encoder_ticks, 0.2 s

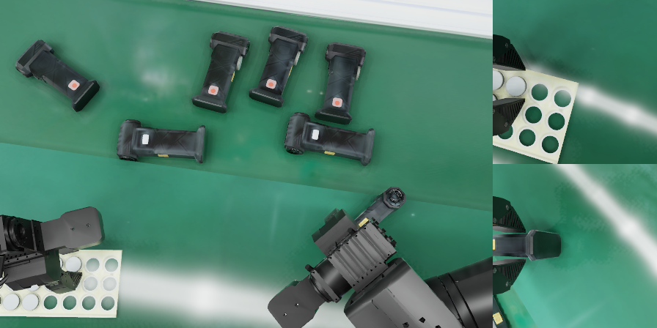R joints -80 -39 131 -144 52 71 89, 281 -149 47, 26 -22 -94, 66 75 0, 35. L joints 79 90 48 -150 53 73 -5, 170 304 13, 1 0 -100, -93 -38 -1, 36. Camera 157 6 810, 27 4 -96, 14 -99 0
1143,1600,3543,412,2635,2858,3059,35,2946,3069,2592,338,2650,2878,1990,36

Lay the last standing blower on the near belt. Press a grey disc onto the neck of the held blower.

1143,1600,3543,412,2634,2858,3059,35,2946,3070,2592,338,2651,2878,1990,37
